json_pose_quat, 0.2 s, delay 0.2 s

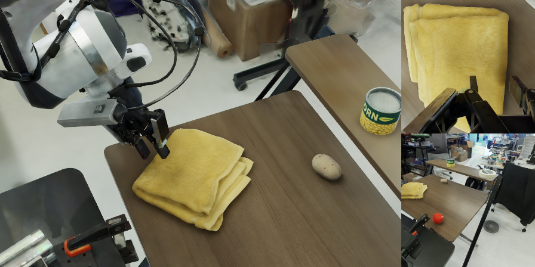R 470 314 37, 29 -38 -88, -55 68 -48, 45. Camera 244 -400 894, 28 62 -73, 91 -41 0
{"arm": {"position": [0.470, 0.314, 0.037], "rotation": [0.077, -0.324, 0.912, -0.238], "gripper": 0.045}}

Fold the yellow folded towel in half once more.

{"arm": {"position": [0.472, 0.318, 0.017], "rotation": [0.081, -0.327, 0.914, -0.228], "gripper": 0.023}}
